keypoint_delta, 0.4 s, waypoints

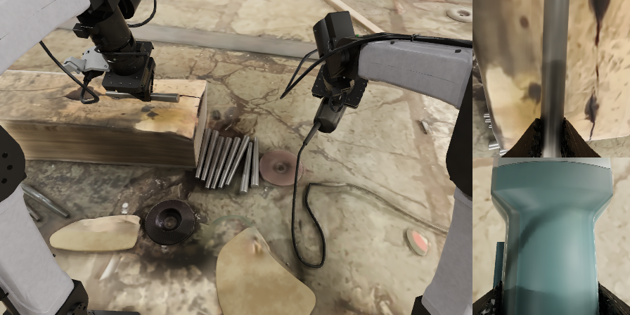R 250 446 528, 34 75 56, 87 -3 -49, 56. L -181 369 435, 5 97 23, 11 -23 97, 15. Camera 565, 0 80 60, 100 0 0

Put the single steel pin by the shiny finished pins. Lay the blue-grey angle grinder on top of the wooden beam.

R500498502535495484465498523 L523515517492505480496497510
